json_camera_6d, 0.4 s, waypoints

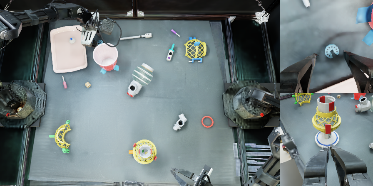R 117 272 781, -78 -41 46, 56 -80 23, 0. L -189 -236 1021, 24 32 92, -19 94 -27, 47. Camera 934, 1 -27 -96
{"right": {"position": [0.117, 0.272, 0.781], "rotation": [-0.273, -0.440, -0.855, 0.556, -0.798, 0.233], "gripper": 0.000}, "left": {"position": [-0.189, -0.236, 1.021], "rotation": [0.952, 0.111, -0.286, -0.192, 0.942, -0.274], "gripper": 0.047}}

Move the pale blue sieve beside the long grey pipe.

{"right": {"position": [0.117, 0.272, 0.781], "rotation": [-0.273, -0.440, -0.856, 0.557, -0.797, 0.232], "gripper": 0.000}, "left": {"position": [-0.184, -0.230, 1.021], "rotation": [0.950, 0.116, -0.289, -0.197, 0.943, -0.269], "gripper": 0.038}}
